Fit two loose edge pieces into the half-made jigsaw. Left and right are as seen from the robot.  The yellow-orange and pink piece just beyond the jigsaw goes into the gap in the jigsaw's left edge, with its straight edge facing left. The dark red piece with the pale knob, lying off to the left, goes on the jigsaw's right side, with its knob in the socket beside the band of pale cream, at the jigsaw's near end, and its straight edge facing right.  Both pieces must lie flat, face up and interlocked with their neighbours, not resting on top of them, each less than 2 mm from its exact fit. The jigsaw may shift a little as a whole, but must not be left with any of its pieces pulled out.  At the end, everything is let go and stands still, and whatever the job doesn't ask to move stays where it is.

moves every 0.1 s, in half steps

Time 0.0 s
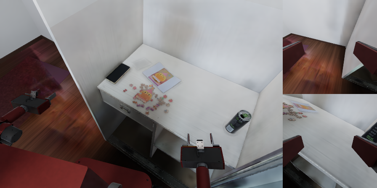C554 R571683324522533592594468489092e557668178 L370689389523539589597499475092e333680250

R502500504e498504504
R505506510496502500500e495512518 L496498502
R509508523494506502500e488524537 L496498502
R510510537490508503500e482534557
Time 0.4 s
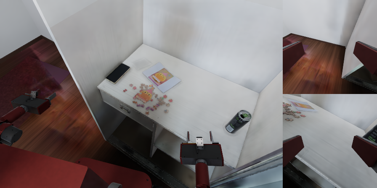C554 R572684327524536590594469488092e555671184 L370689389523539589597499475092e333680250

R507508547488508503500e477540577
R505504552488508505500e474542591
R500500558486510507500e469540606
R492496562485508509500e468536620
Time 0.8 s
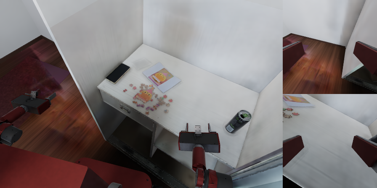C554 R572684339528547584595471485092e549679204 L370689389523539589597499475092e333680250

R484488563485506511500e468528626
R474482561483504513500e468520632
R466472558483502513500e468510634
R459466552485500513500e468500628
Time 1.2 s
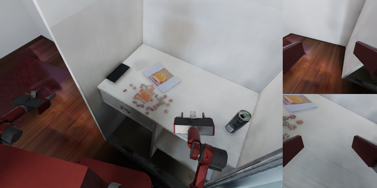C554 R566680351525559577596478485092e542683231 L370689389523539589597499475092e333680250

R455464545485498513500e469492618
R454464537487496511500e471486608
R454464529489494511500e476482593
R461468522489494509500e481482577
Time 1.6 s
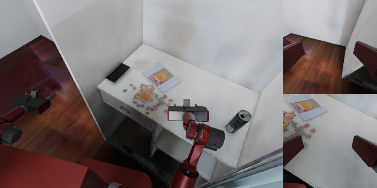C554 R557672358518568572598485490092e537680252 L370689389523539589597499475092e333680250

R471474514492496505500e486484557
R482486507e492490530
R494498504e496498508
R500504500
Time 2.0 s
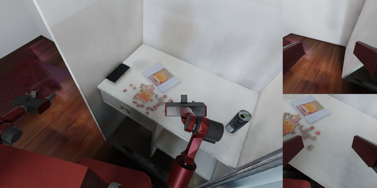C554 R554670359516570570599486491092e535678259 L370689389523539589597499475092e333680250

hold
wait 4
R498502504500498502500e500498504
R493506514498498504500e497496512
R486514527496496504500e495492524
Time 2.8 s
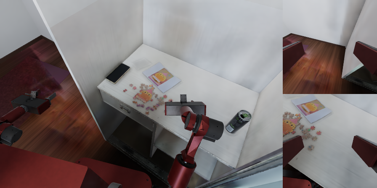C554 R553671361514571569599488493092e535678260 L370689389523539589597499475092e333680250

R477518543494492504500e492488534
R470522556492492505500e489482545
R460526566490490507500e485478553
R450528571488486507500e482472557
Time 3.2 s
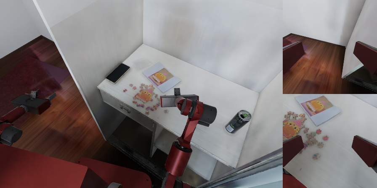C554 R546677373506576564600492501092e532674270 L370689389523539589597499475092e333680250

R439528574488484505500e480468561
R427528576488482505500e478464563
R417528575486480505500e476458567
R409526573484478505500e476450569
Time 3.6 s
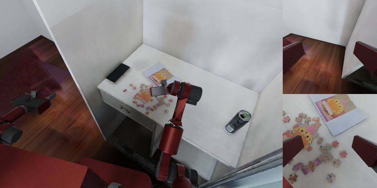C554 R530683389494583556599496515092e527666283 L370689389523539589597499475092e333680250

R404522566484476503500e474446569
R398520558486476501500e474444565
R395518548486474499500e472442560
R397518538484474497500e472438558
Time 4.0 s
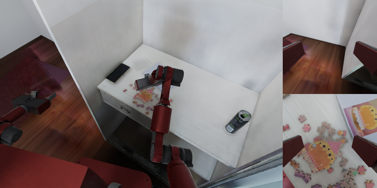C554 R509688400485589544594499533092e522654296 L370689389523539589597499475092e333680250

R400514528484474497500e473436554
R407512516484474495500e473438546
R413512507486476493500e473440540
R424512499488478493500e474446532
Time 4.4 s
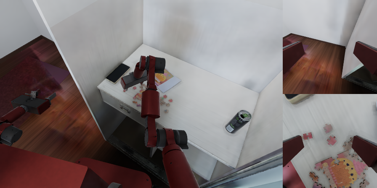C554 R490692403482593531587500550092e516641305 L370689389523539589597499475092e333680250

R434512494488480493500e476450529
R444510491490482493500e480452525
R457506489492486494500e483460519
R467506490492488494500e485466515
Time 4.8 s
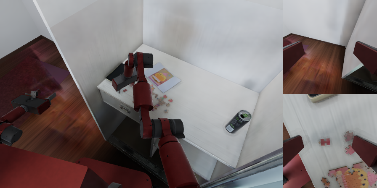C554 R479694401484596522580500560092e512633310 L370689389523539589597499475092e333680250

R477504491494490496500e489474511
R486502495498496498500e494488506
R494502498e498496502
hold
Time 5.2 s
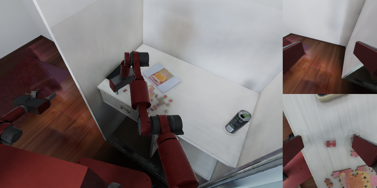C554 R477695400485597520578500563092e511630311 L370689389523539589597499475092e333680250

hold
hold
hold
R502502500500498500460
R504502502500496500460
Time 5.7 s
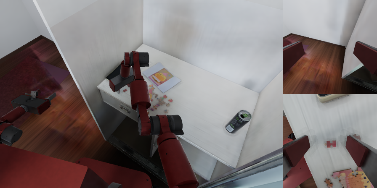C554 R477695400484597520577500563062e511630311 L370689389523539589597499475092e333680250

R504504502500496500465
R504504502500496500477
R502504502500496500492
R504504502
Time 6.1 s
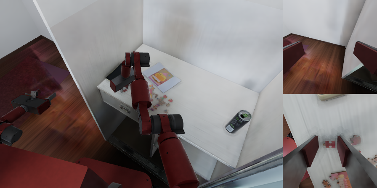C554 R477696401484597519576499565034e512630312 L370689389523539589597499475092e333680250

R504504502500498500500
R502504502500496500500
hold
hold
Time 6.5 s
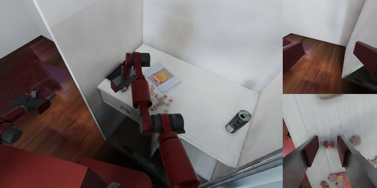C554 R478696401484597519575499567034e512629312 L370689389523539589597499475092e333680250

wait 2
R502504500
R502508500500498500500
R500510500
R500508500
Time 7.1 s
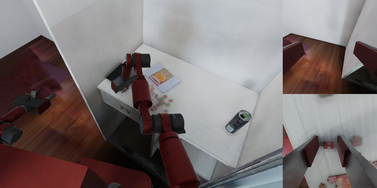C554 R478698401484597519574499567034e513629312 L370689389523539589597499475092e333680250

R500504500
hold
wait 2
R500500500500500500493
R500500500500500500493
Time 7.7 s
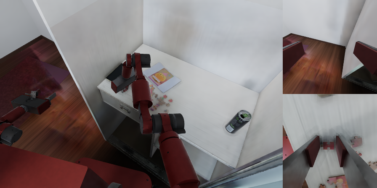C554 R478698401484597519574499567029e513629312 L370689389523539589597499475092e333680250

R500500500500500500487
R500500500500500500487
R500500500500500500487
R500500500500500500493
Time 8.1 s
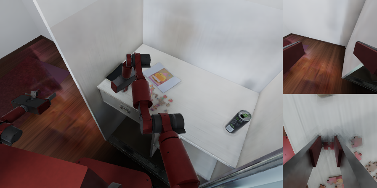C554 R478698401484597519574499567023e513629312 L370689389523539589597499475092e333680250

R500500500500500500493
R500488500500500500493
R500476500
R500472500
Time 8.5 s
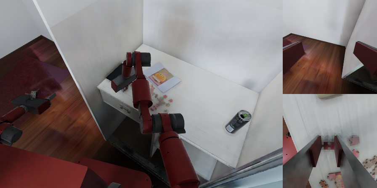C554 R478695401484597519574500567023e513629312 L370689389523539589597499475092e333680250

R500482500
R500494500
hold
Re494492502
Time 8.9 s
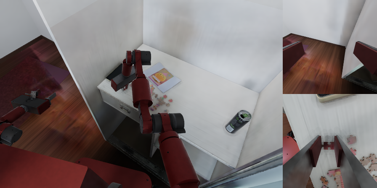C554 R478693401484597519574499567023e512629312 L370689389523539589597499475092e333680250

Re494492502
hold
hold
hold
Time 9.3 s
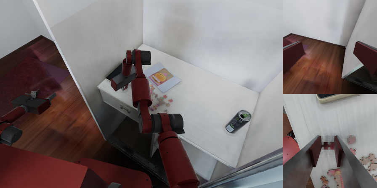C554 R478693401484597519574500567023e512628312 L370689389523539589597499475092e333680250

hold
hold
hold
R500500500500502498490e498496500
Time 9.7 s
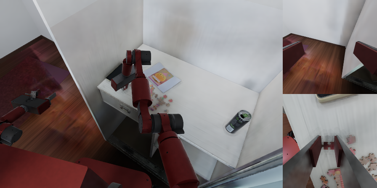C554 R478693401484597519574499567023e511629312 L370689389523539589597499475092e333680250

R504500498500512498490e492504496
R508498497500524500490e487516487
R515498491500536500490e481526479
R525498488500546500490e476534470
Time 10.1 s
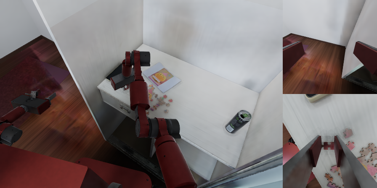C554 R481692400489597522587499549023e508633308 L370689389523539589597499475092e333680250

R537498482502554500490e470540464
R548500473502564500490e467542458
R558502464500570502490e467540456
R569504456500572502490e467536454
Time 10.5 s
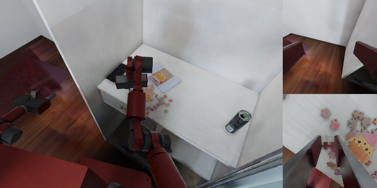C554 R493692394500596527600500502023e502641300 L370689389523539589597499475092e333680250

R575508447500574500490e467534454
R576510439498572500490e469530456
R572512436498566502490e472524460
R562512442498556502490e478520467
